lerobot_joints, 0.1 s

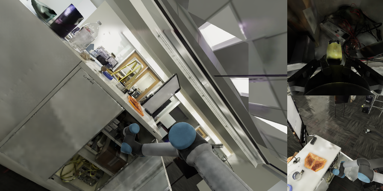R joints -206 1 55 -182 -106 20, 815 -317 -283, 40 -50 -77, -78 -63 0, 57. Camera 421 432 184, 59 -81 -5, -53 -43 73
{"j1.pos": -205.5, "j2.pos": 0.5, "j3.pos": 54.7, "j4.pos": -182.1, "j5.pos": -106.1, "j6.pos": 20.3, "grip.pos": 68}

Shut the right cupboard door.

{"j1.pos": -204.8, "j2.pos": -1.4, "j3.pos": 58.8, "j4.pos": -184.3, "j5.pos": -106.4, "j6.pos": 20.8, "grip.pos": 68}
